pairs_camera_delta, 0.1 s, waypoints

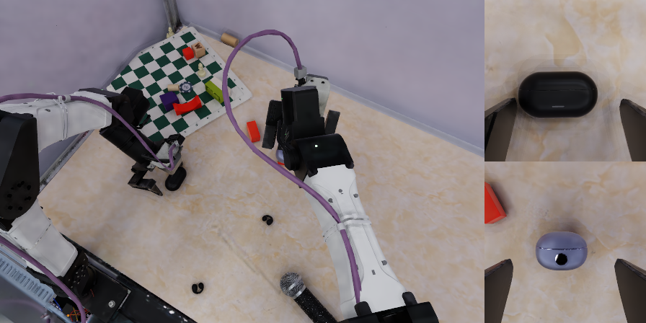R 120 -51 703, 14 -32 94, 98 19 -8, 87. L -180 38 768, 62 59 52, -44 81 -39, 86. Camera 753, 1 -40 -92

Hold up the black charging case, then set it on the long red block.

R: position x=+0 y=+0 z=+0 rotation rx=-0.2 ry=+0.0 rz=+0.0 grip=-1 | L: position x=+10 y=-2 z=+8 rotation rx=+1.4 ry=+0.3 rz=-1.2 grip=+1
